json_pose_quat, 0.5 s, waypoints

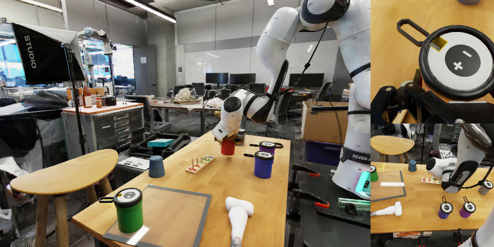R 507 -121 85, 20 -66 -72, -96 -27 -2, 75. Camera 251 832 426, 46 -86 -23, -88 -48 -1
{"arm": {"position": [0.507, -0.121, 0.085], "rotation": [0.218, 0.738, -0.562, 0.305], "gripper": 0.075}}

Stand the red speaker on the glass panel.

{"arm": {"position": [0.500, 0.008, 0.099], "rotation": [0.315, 0.524, -0.761, 0.218], "gripper": 0.035}}
